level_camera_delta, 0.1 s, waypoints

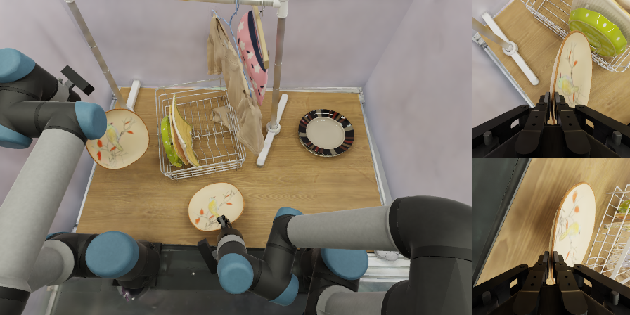R -39 880 225, -10 81 58, -41 -57 71, 5. L -442 675 491, 8 97 22, 75 8 -65, 6. Camera 981, -1 88 47, 100 1 0

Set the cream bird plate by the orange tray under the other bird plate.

R494499496497497500495 L500499500501500501494
